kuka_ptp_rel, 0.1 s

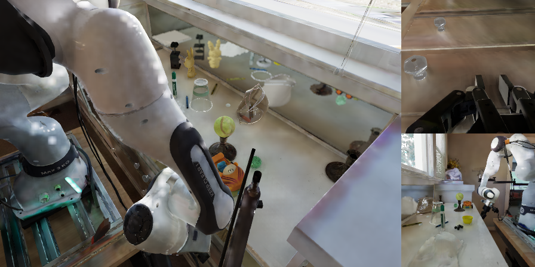R joints -69 36 8 -134 98 162 -157, 239 -385 -138, 43 -1 -90, 2 100 0, 26. Camera 57 -613 587, 45 57 -69, 79 -62 0

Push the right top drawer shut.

PTP_REL {A1 1.03, A2 0.38, A3 0.00, A4 0.72, A5 0.33, A6 0.30, A7 0.66}
GRIP(26.6)
